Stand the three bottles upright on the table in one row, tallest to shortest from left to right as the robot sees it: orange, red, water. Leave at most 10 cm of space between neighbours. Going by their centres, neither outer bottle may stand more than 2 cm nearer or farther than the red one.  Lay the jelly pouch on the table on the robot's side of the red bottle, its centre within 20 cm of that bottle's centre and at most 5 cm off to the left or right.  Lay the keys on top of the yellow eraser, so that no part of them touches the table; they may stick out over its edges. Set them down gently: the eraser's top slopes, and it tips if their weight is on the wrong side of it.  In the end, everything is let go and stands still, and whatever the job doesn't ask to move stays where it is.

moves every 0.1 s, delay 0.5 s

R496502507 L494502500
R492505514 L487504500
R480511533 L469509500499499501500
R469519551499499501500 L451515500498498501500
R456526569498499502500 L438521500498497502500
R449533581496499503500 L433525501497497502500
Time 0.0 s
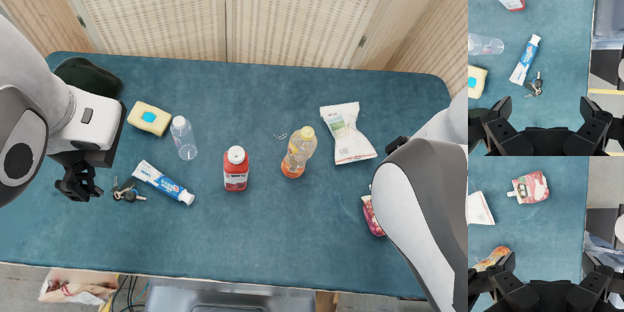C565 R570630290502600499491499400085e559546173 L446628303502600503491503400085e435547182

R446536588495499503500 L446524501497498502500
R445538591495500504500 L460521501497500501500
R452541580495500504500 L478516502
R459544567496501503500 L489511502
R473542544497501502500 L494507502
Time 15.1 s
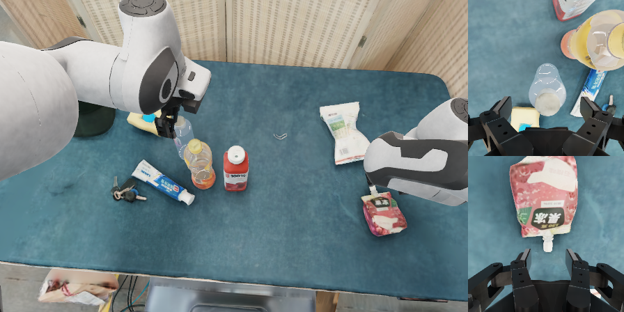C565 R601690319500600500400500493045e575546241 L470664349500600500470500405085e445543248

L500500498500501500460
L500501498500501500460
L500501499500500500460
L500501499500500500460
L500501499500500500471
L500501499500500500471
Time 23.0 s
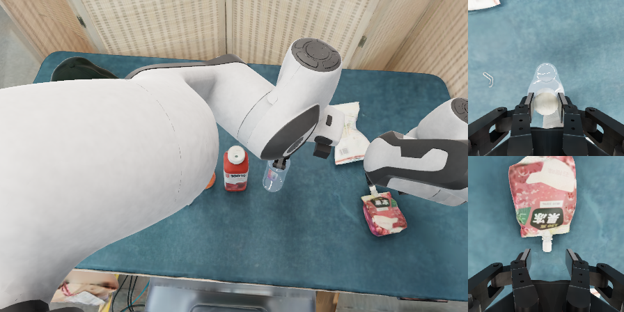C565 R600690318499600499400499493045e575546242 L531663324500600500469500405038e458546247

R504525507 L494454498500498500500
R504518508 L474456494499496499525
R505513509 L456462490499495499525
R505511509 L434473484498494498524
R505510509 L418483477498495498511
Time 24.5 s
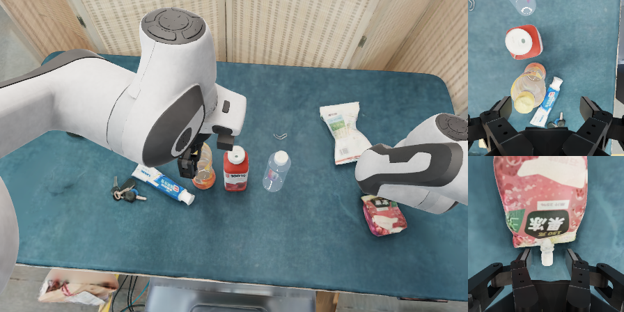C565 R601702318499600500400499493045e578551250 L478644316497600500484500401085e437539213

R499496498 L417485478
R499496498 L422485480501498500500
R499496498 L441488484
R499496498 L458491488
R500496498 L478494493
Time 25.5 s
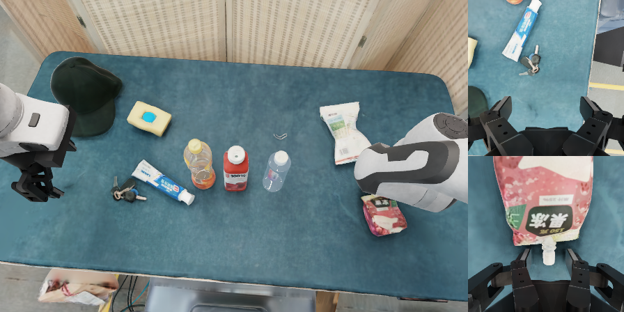C565 R601703319499600500400499493045e578552251 L422637304501600501497501400085e431545187

R499500498 L497496499
L497496499
L498496500
L499496501
L500497501
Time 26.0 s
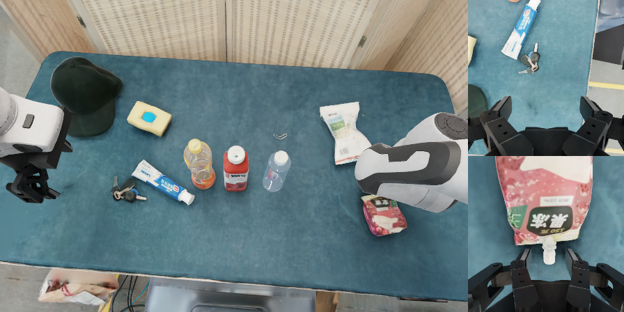C565 R601702319499600500400499493045e578552250 L421637304501600501495501400085e431545187

L500498501
hold
hold
hold
R500500500500501500460
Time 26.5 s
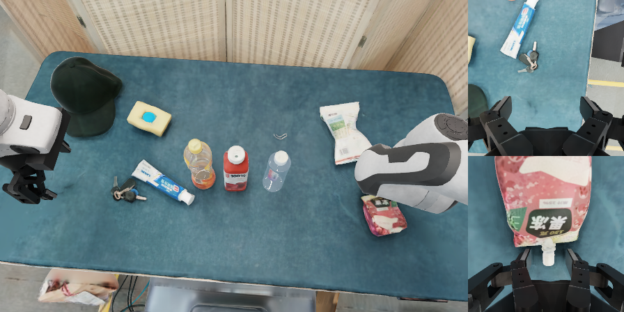C565 R601702318499600500400499492045e578551250 L421636304500600501494501400085e432545186

R500500500500501500460
R500500500500500500460
R500500500500500500473
R500500500500500500485
R500500500500500500485
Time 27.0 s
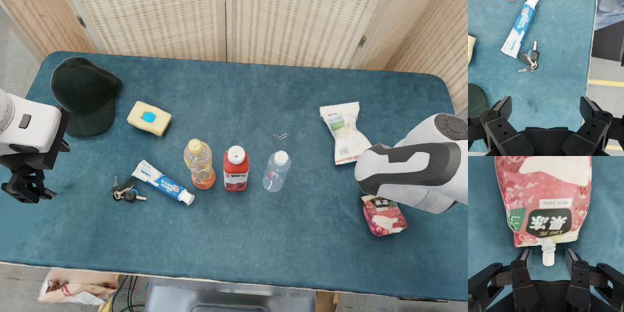C565 R601702318499600500400499493042e578551250 L421635304500600501494501400085e432545186

R500500500500500500485
hold
R500494500
R500489500
R500475500
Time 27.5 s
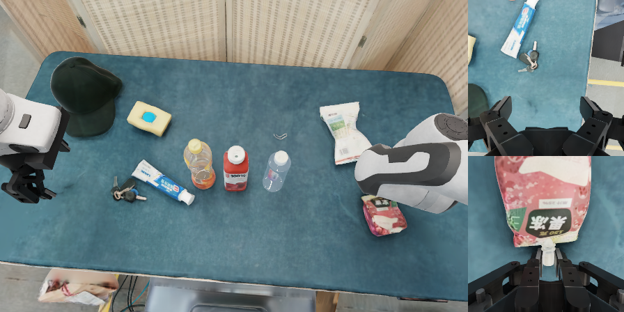C565 R601702318499600500400499493015e578551250 L421635304500600501494501400085e432545186

R500463500
R500462500
R500465500
R499477499
R498489498
R498498498
R498501499
R499502500
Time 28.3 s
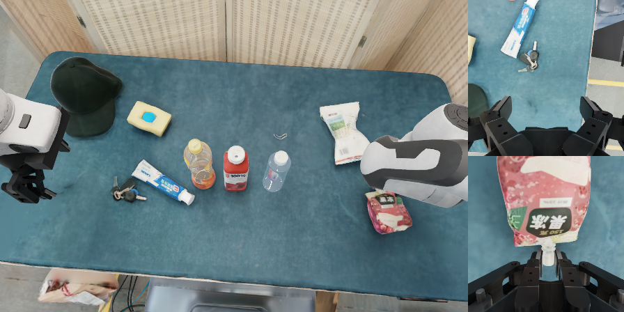C565 R601694319500600499400500493015e576548245 L421635304500600501494501400085e432545186

R499500502
R499500503
R499500503
R499500503
R500500503
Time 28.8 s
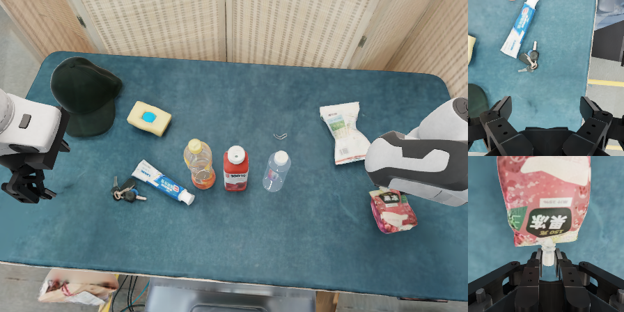C565 R601689318500600499400500493015e574546240 L421635304500600501494501400085e432545186

R500500503
R500500503
R500500502
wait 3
R493500498
R487501494500497500490
R469501483500494500490
R452501472500490500490
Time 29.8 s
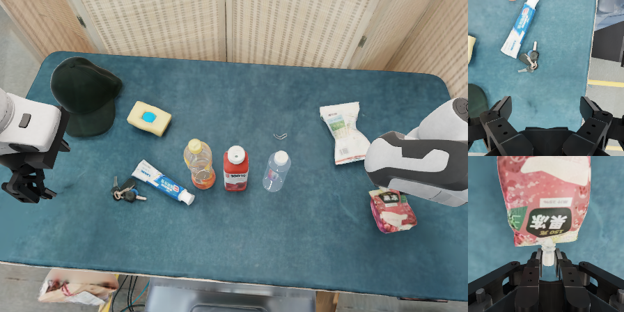C565 R601689318500600500400500493015e574546240 L421636304500600500495500400085e432545187

R435500459500485500490
R425497451500482499490
R420494447501478499490
R419493447501476499490
R420493452501474499490
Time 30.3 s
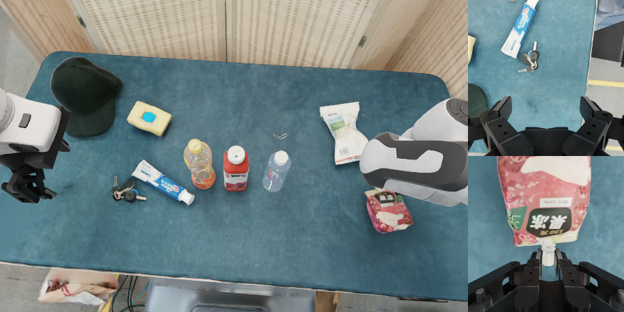C565 R595691317499600500401499489015e572545239 L421636304500600500495500400085e432545187

R420493456501472499490
R420494464502471499490
R419496470502470500490
R417497477502471500490
R417498482501471500490
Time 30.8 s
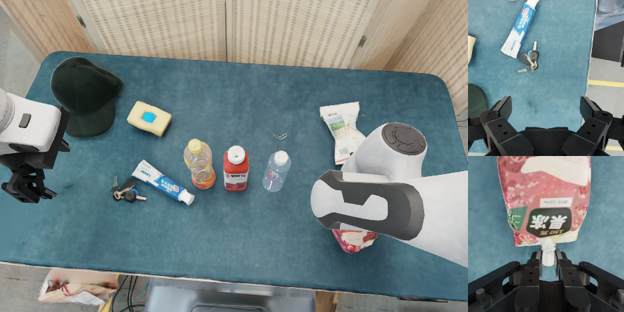C565 R563692303499600498407498463015e563542232 L421636304500600500495500400085e432545187

R416499489501473500490
R414500496500474499490
R414503501499477499490
R415507503498480499490
R427516504497485499490
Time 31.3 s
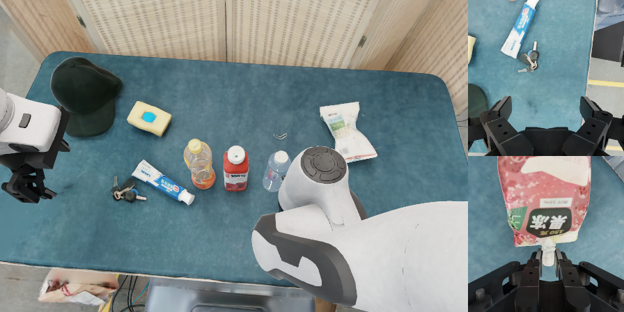C565 R533691294499600500425499434015e556540226 L421636304500600500495500400085e432545187

R440523504497488498490
R461530504497493498490
R477534505497497498490
R490532506498499498490
R496528507
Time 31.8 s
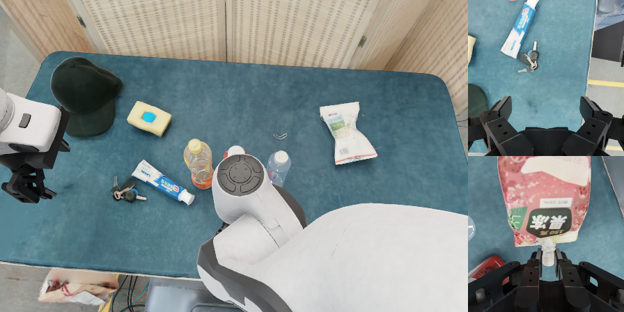C565 R498688293498600503451501413015e549543231 L421636304500600500495500400085e432545187

R498522506
R498518505
R498512505
R498509505
R499506505
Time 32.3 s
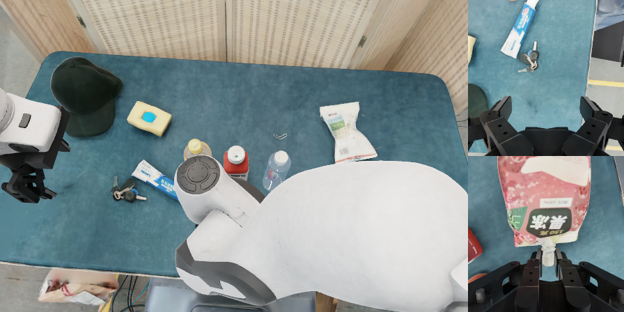C565 R488696293499600499456499410015e545547242 L421636304500600500495500400085e432545187

R499506505
R499506504
R499506504
R499506503
R499505502
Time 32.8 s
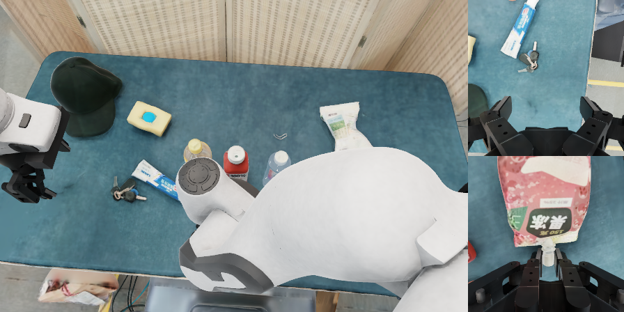C565 R488700293499600499456498410015e544550246 L421636304500600500495500400085e432545187

R499503501
hold
hold
hold
hold
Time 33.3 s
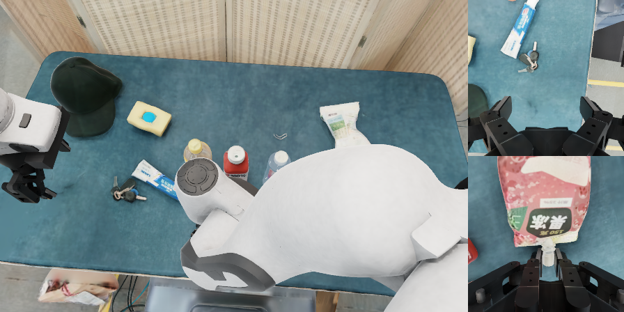C565 R488701294500600500456500410015e543550247 L421636304500600500495500400085e432545187

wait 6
R500498500500500500530 L502505501500496500460
R500497500500500500530 L503509502500492500460
R501497500500500500530 L506518503500481500460
R501497499500500500519 L509527505500471501460
R501490499500499499507 L511534505499462501473
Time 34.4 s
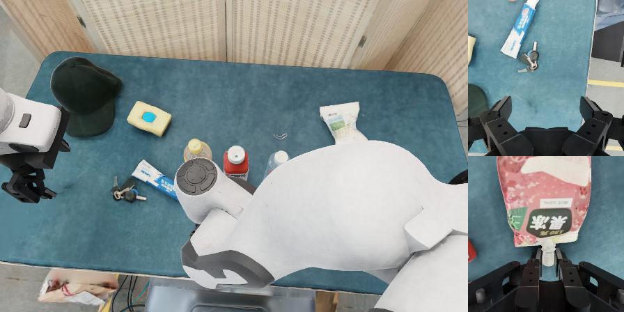C565 R488701294500600499456499410015e543551248 L421636304500600500495500400085e432545187

R501483499 L511538504499456502483
R504463498500498499500 L508537503499453502500
R507446497499496499500 L506535503499451502500
R527438493499494499500 L505532502500451502500
R547436489500492499500 L504530502500451502500
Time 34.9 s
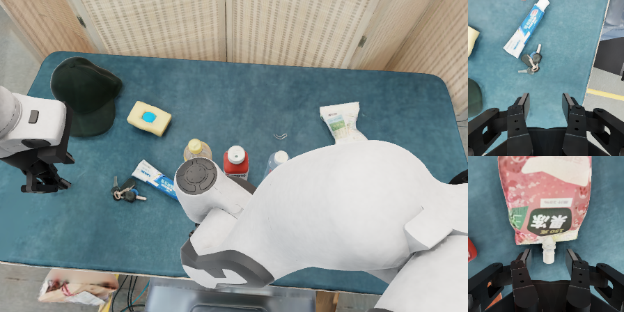C565 R487701295499600500456500410045e544550246 L424640305502600500517500402028e433544190

R571441483500491499540 L504529502500451502500
R587447477500490498540 L504528501500451502500
R595449476501489498538 L504528502500450502500
R596450477501488498525 L504528502500450502500
R593450480501488500513 L504528502499451502500
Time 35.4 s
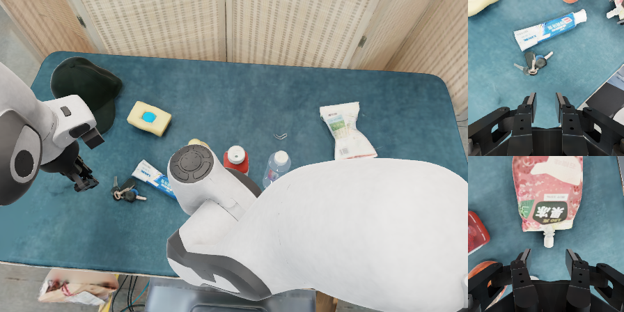C565 R487689296498600500459499409045e546546237 L428651307502600500566499425025e437541197

R589450482501488501500 L504528501499451502500
R586452485500488502500 L504529502499451502500
R584453488500488502500 L504529502500451502500
R584454493500488501500 L505529502500451502500
R584455497500489501500 L505530501500451501500
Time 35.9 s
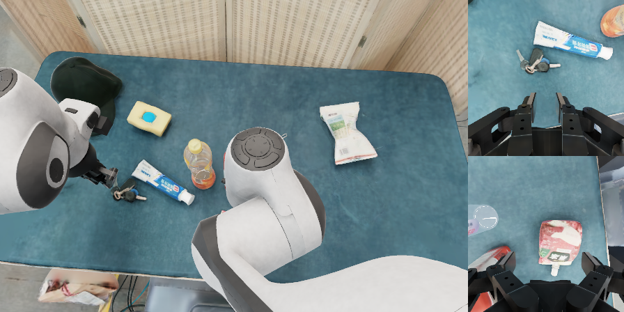C565 R518668291502600499473500404085e555539204 L431661308502600500599498484025e441539206

R578459498500490500500 L506530502500451501500
R571461500499491500500 L506531502500451501500
R552470500499493500500 L506533502500451501500
R537478499498494501500 L507535503500451501500
R519489497498495500500 L508536503500454501500
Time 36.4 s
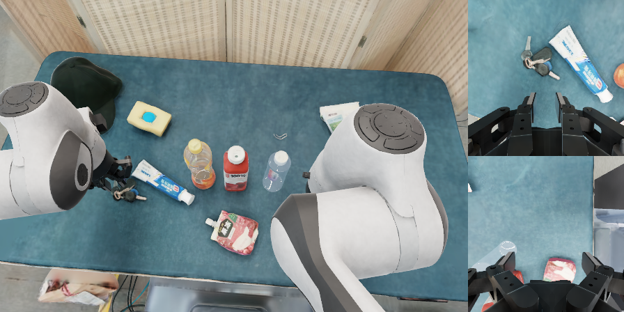C565 R546651290500600500485500401085e561543181 L434669309501600500592499538025e444538214

R509495495498496500500 L509537503500457501500
R503499494498496500500 L507531502500467501500
R502501493497496500500 L504526502500476501500
R502501493497496500500 L501516502500487501500
R502501493498497500500 L498508503500493501500
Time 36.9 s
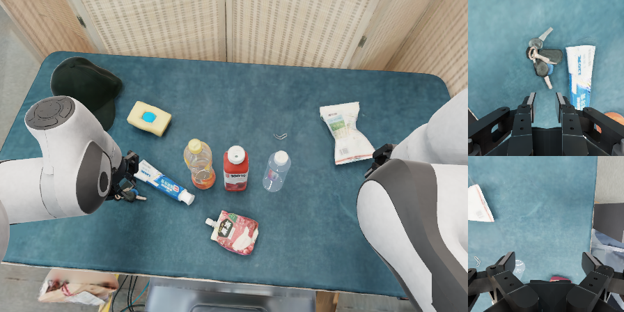C565 R569638291500600502491502400085e562546174 L439681311501600500547500588025e443539226

R502500495 L497503503501497502500
R502499497 L497500504
R501499498 L497500504
L498500503
L498500502
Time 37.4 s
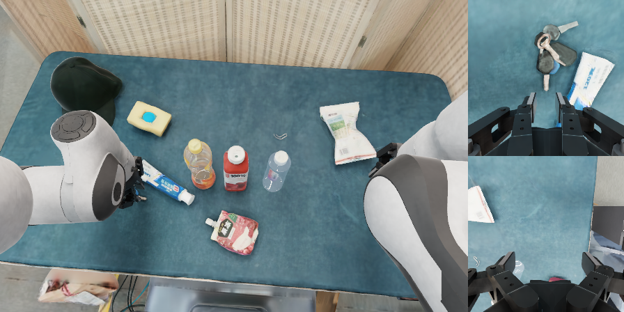C565 R570638291500600500493500400085e562546174 L442690310502600499518501598025e441540236

R498499499
R498499499
hold
hold
hold
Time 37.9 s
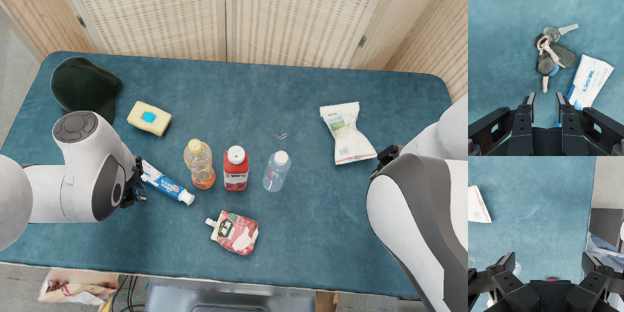C565 R571638290500600500495500400085e561546174 L441689311500600500517500599025e440540237

hold
hold
hold
L500508499
L499516499
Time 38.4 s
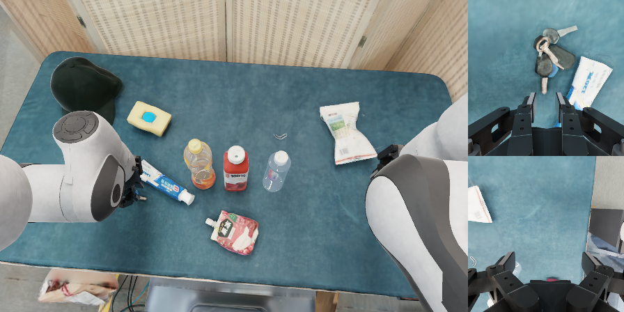C565 R570637290501600500495500400085e561546173 L441689312499600500517500599025e440540238

L498525499500501499500
L498531497
L497530497
L497527498
L497520500
L498513502
L499506503
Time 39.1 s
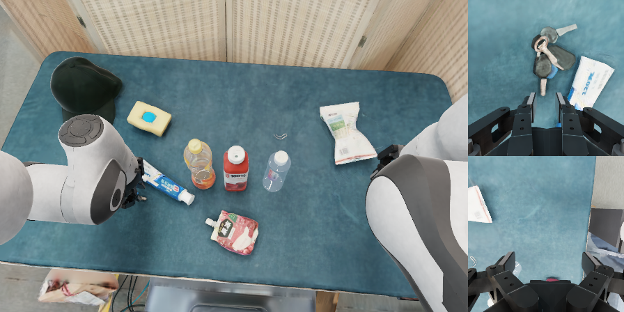C565 R570638290500600500495500400085e561546173 L441694312499600501519499598025e437542242

L499502503
L499499502
L498499502
L498499501
L498499501
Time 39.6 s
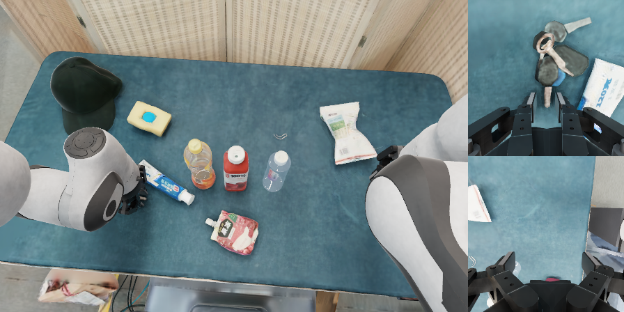C565 R570638290500600500495500400085e561546173 L440702311501600500518500598025e432545251

L498499501
L499498501
hold
hold
hold
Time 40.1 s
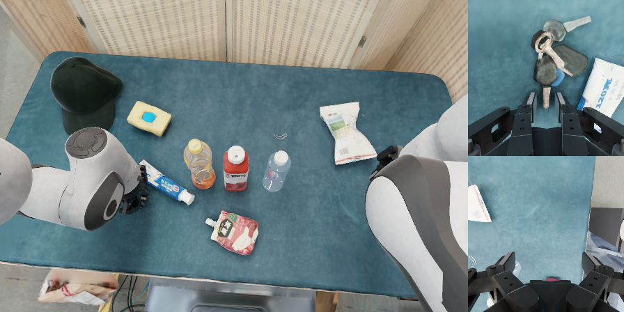C565 R570638290500600500495500400085e561546173 L440702311501600500518500598025e431545252

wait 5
L499499499499500500475
L499499499499500500475
L499499499499500500476
L499499499499500500491
L499499499500500500491
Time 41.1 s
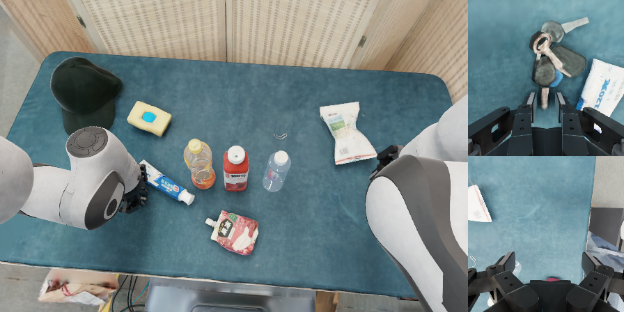C565 R570638290500600500494500400085e561546173 L440702311500600500518500598025e432545252

L499499500500500500491
L500493500
L500488500
L500475500
L499463500
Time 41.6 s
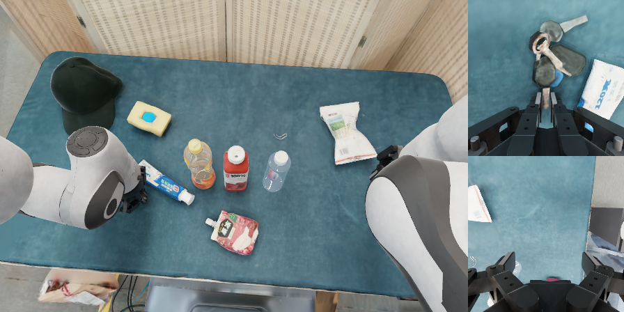C565 R570638290500600500494500400085e561546173 L440702311500600500518500598009e432545252

L497463499
L496466497501502502491
L495479495501502502491
L496491494
L497499493
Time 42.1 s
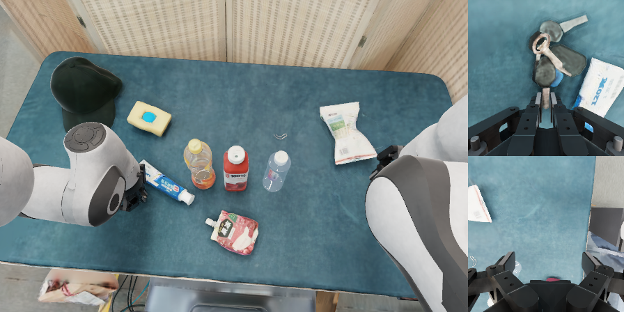C565 R570638290500600500494500400085e561546173 L441699312502600499517501599009e434544248

L499504493
L499504494
L499503495
L499503497
L499502499
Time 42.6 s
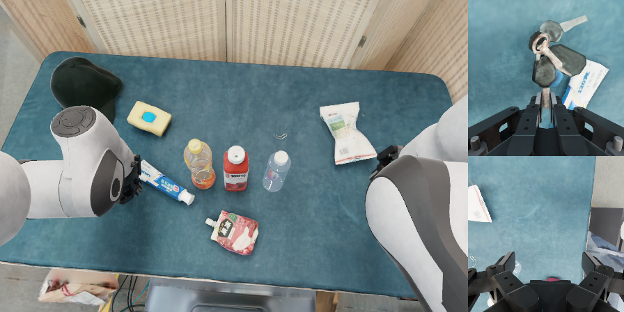C565 R570638290500600500494500400085e561546173 L440688313500600500517500598009e440540237

hold
hold
hold
hold
hold
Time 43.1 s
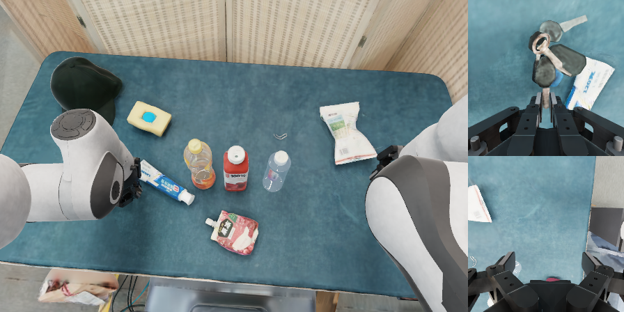C565 R570638290500600500494500400085e561546173 L440689311500600498518502598009e440540237

hold
hold
L502498506501500501491
L503497513
L507492531502503504491
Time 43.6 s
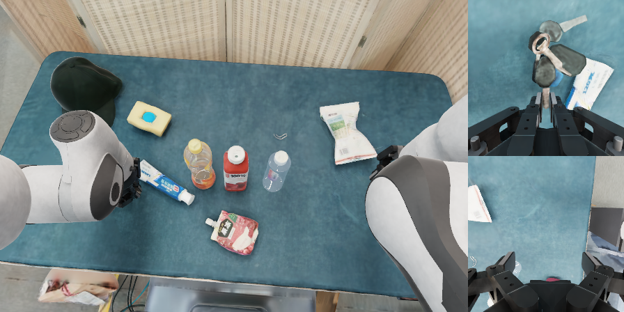C565 R570638290500600500494500400085e561546173 L440689311500600500518500598009e440540237

L510487549503505506491
L516482571505508509491
L520482584505510510491
L522488591505511511491
L524495594505511512491
L521506590504509511491
L517515585503508510491
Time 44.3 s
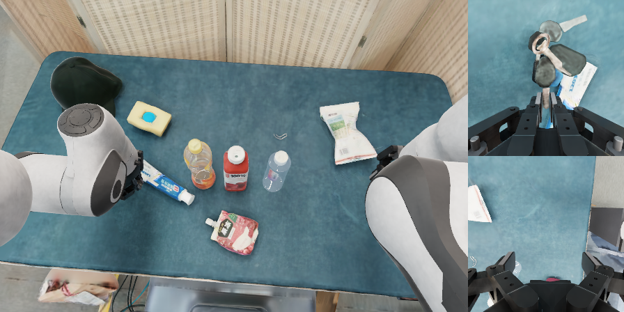C565 R570638290500600500494500400085e561546173 L442685321494600506525496597009e440541239

L508526569501505507491
L500534556500502506491
L492536538500499505491
L488534527500498505491e505525537
L488528518500498504491e509519527
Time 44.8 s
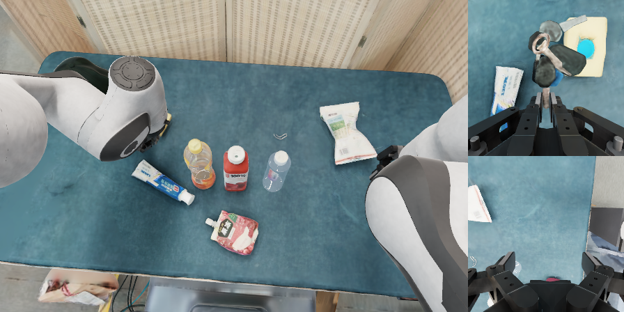C565 R570638290500600500494500400085e561546173 L452679348484597518541490591009e436545251

L490521515501498504491
L493515513501498504491
L493511512501498503491
L494508512501498503491
L493506512501498503491e507507509
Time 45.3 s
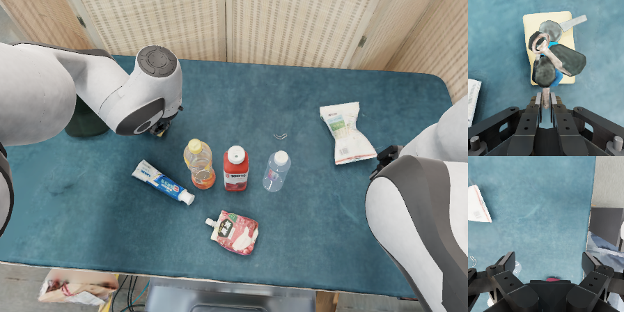C565 R570638290500600500494500400085e561546173 L454688362482597519545491589009e434554267

L494506511501498503491
L494506510501498503491
L496506509501498502491
L496505509
L497505508
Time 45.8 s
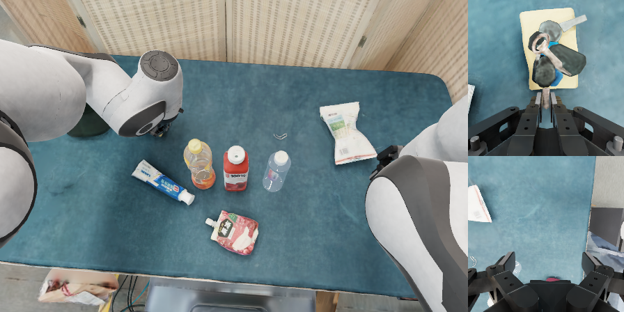C565 R570638290500600500494500400085e561546173 L453692363481596519545491589009e436556270

L498504506
L499503504
L499501501
hold
L498498499
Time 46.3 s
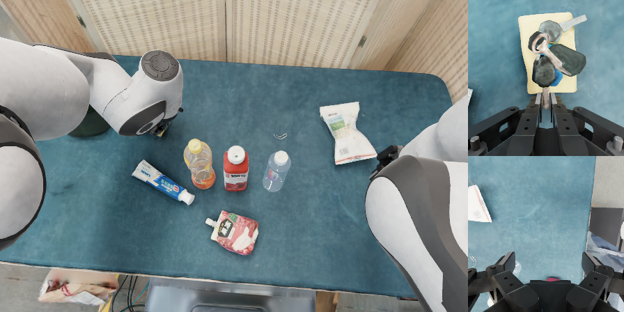C565 R570638290500600500494500400085e561546173 L452693365480596519544491589009e438556271

L498497499
L498498499
L498498499
L499498498
L499498498
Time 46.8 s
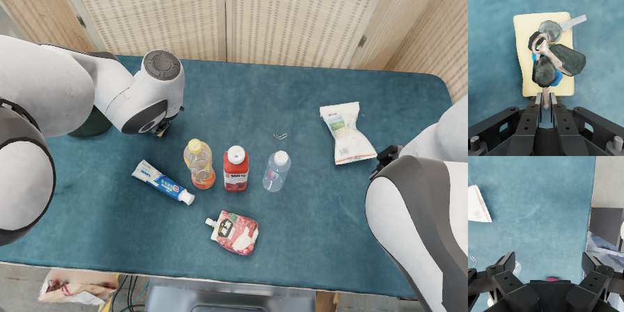C565 R570638290500600500494500400085e561546173 L452694366479596519543491590009e438558272

L499498498
L499498498
L498499498
L497500499
L497501499
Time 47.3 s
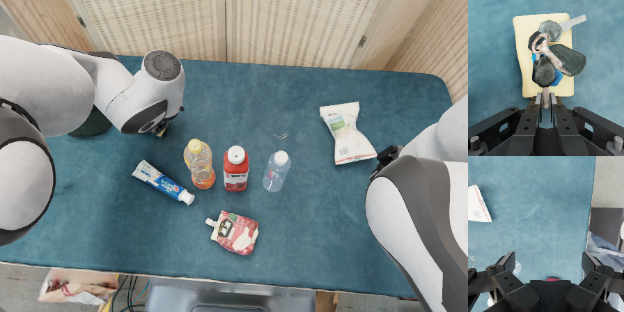C565 R570638290500600500494500400085e561546173 L452694366479596520544491590009e438558272

L497502499
L498502499e506500500
L499502499e506500500
L501502499500501500516
L504501499500501499516
L505500499500501499516
L504500499500500498506
L502501498
L501501498
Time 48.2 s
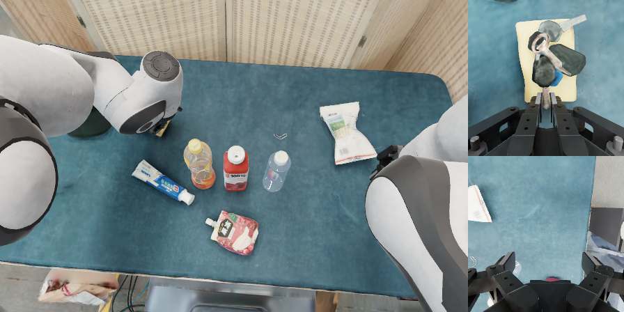C565 R570638290500600500494500400085e561546173 L450694366478595520543492590009e439558272

L501495496
L503489495498501499500
L506472489496501497500
L509456484495501496500e502475467
L505443467492500493540e500465449
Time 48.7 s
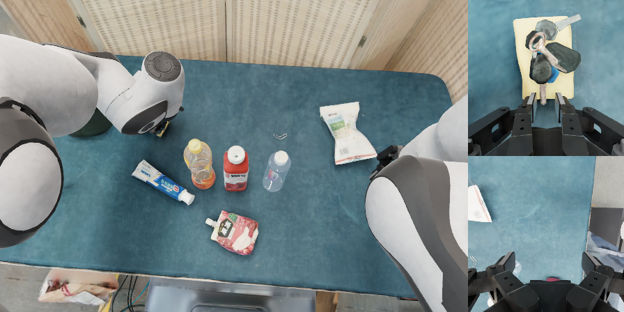C565 R570638290500600500494500400085e561546173 L451694366478596520543491590025e440558272

L499435451491500491540
L492433437489500490540
L486434429489500490540
L485442431490500492534
L487448436492500494522
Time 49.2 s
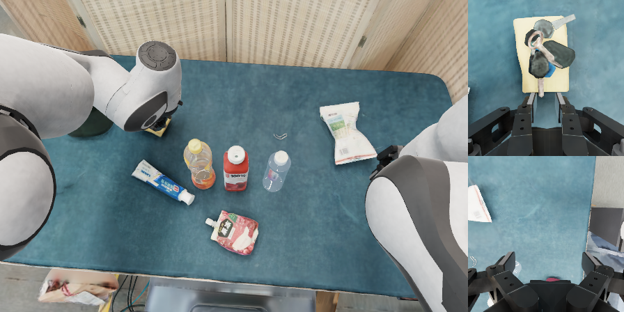C565 R570638290500600500494500400085e561546173 L454686365484597516543492590026e440553265

L491463451494501496510
L495475463496501498500
L497489477497501499500
L498498486
L498503492
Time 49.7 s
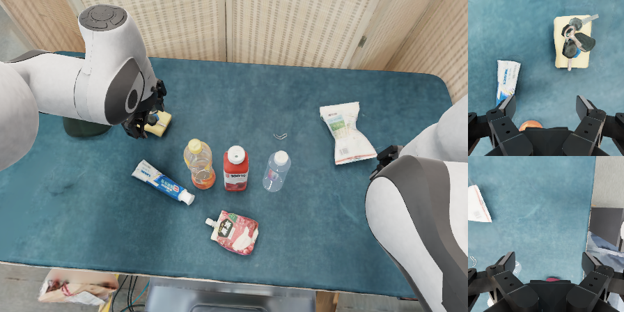C565 R570638290500600500494500400085e561546173 L451662345498600504541497591085e440542243

L498504495
L498503496
L498502497
L500501499
L501501500
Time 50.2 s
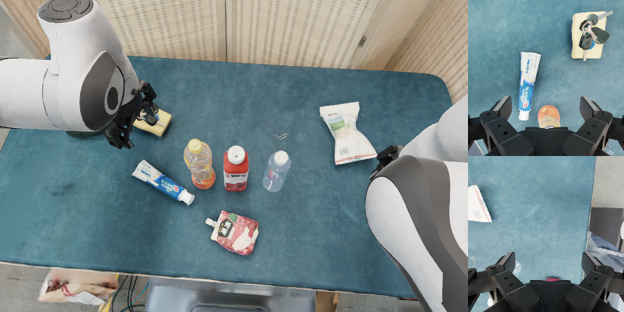C565 R570638290500600500494500400085e561546173 L450655337501600502542498591085e442539230

hold
hold
hold
hold
hold
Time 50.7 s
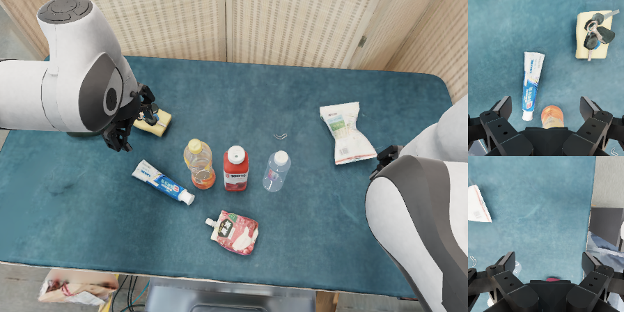C565 R570638290500600500494500400085e561546173 L449656336500600500542500591085e442539230

hold
hold
hold
hold
hold
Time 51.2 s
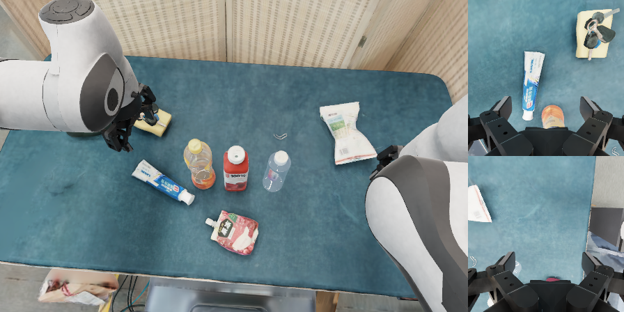C565 R570638290500600500494500400085e561546173 L449656336500600500542500591085e442539230

hold
hold
hold
hold
hold
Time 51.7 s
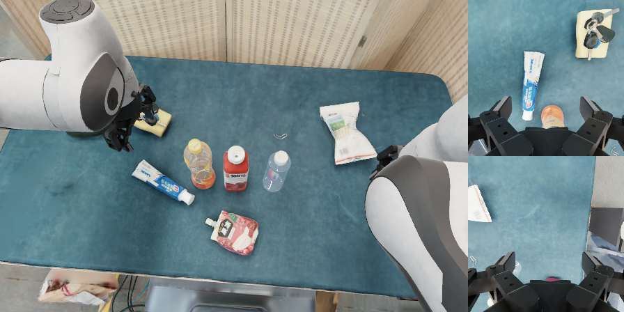C565 R570638290500600500494500400085e561546173 L449656336500600500542500591085e442539230

done
